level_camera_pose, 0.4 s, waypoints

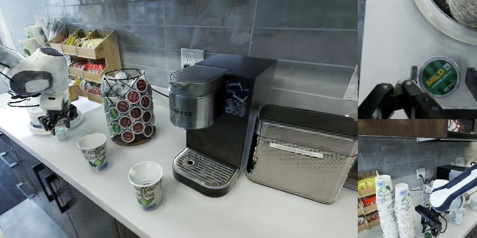R -503 425 706, -29 94 17, 51 1 86, 60. Camera 474, -1 48 88, 100 2 0
R374606426471594517551501586060

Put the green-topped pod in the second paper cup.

R374607426471594517550500586060
